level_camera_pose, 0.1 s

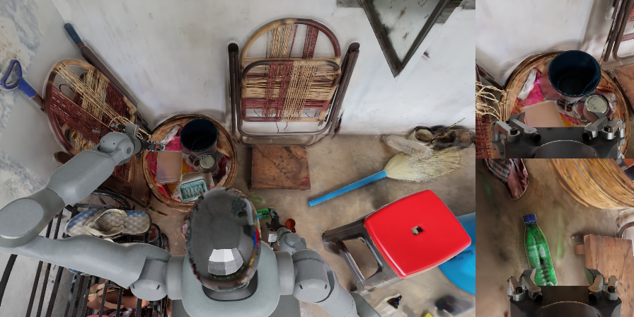R 138 1468 424, -25 73 64, 8 -64 76, 77. L -360 1069 624, 14 84 53, 96 1 -28, 97. Camera 1608, -1 89 46, 100 1 0
R534867356475573564508436576077 L410767406514584553596501472097

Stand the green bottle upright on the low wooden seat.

R531873359488586549490450586076
